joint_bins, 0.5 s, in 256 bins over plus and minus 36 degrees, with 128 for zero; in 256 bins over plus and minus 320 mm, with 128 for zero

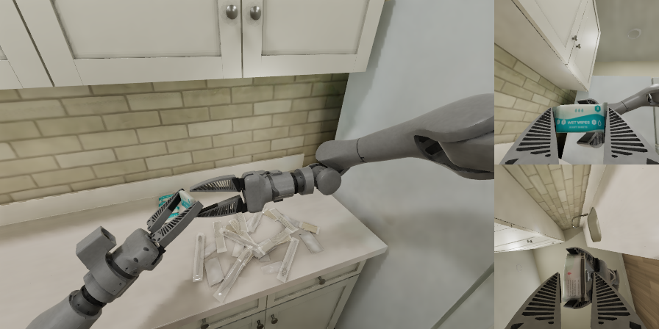R joints 48 -25 -136 -70 158 -62 54, 424 145 331, -26 96 -2, -23 -9 -97, 57. L joints 88 20 -15 -117 -54 -10 -56, 421 168 337, 64 -64 42, -76 -61 24, 90. Base. Camera 52 22 651, 86 1 -50, 1 -100 -1

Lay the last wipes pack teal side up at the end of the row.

130 125 132 148 115 106 139 123 140 133 112 113 115 136 128 177 128 128 128
